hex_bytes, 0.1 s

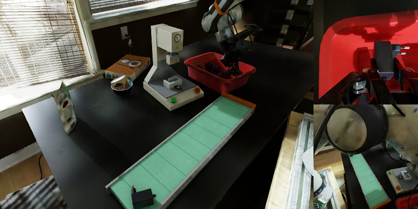R 407 438 902, 35 88 -31, -84 15 -52, 28. Camera 535, -3 59 81, 100 4 0

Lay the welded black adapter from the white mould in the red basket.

7ED80986280C7F6802FEA
